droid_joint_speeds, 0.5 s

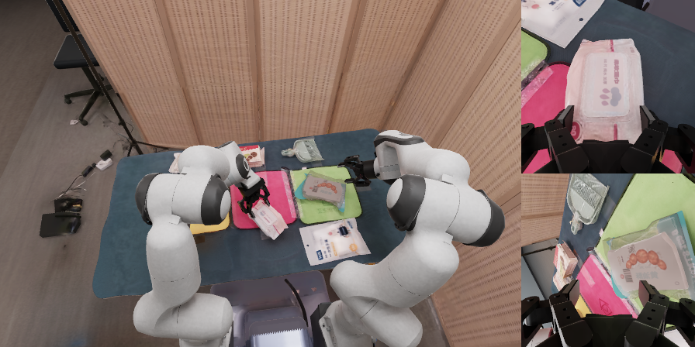R joints -51 14 29 -131 59 132 -69, 541 -332 164, 37 64 -68, -55 -44 -71, 68. L joints -7 25 -9 -121 -29 121 103, 436 30 71, -45 -37 -81, -62 79 -2, 72. Camera -138 47 1182, 57 -2 -82, -5 -100 -1

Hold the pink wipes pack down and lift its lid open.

[0.30, -0.21, 0.11, -0.22, 0.00, 0.49, 0.63, 0.20, 0.07, -0.04, 0.01, -0.09, -0.27, 0.20, -0.18, 0.63]
